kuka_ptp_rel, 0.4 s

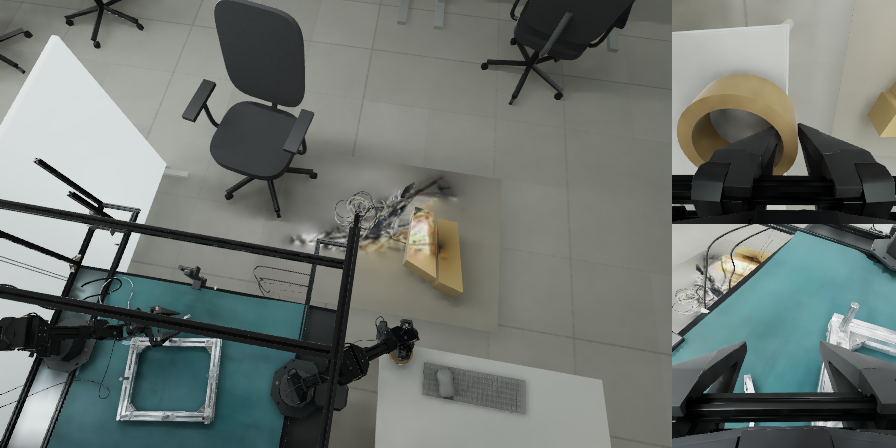R joints 18 12 50 -7 -44 -5, -155 -39 122, -37 87 -34, 89 43 14, 65. L joints -146 33 1 -5 59 -144, -237 854 20, 8 0 -100, -100 -1 -8, 13. Camera -107 601 1652, -34 -6 -94, -17 99 0

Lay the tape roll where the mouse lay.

L: PTP_REL {A1 0.02, A2 -0.05, A3 0.13, A4 0.00, A5 -0.03, A6 0.04}
L: GRIP(0.0)
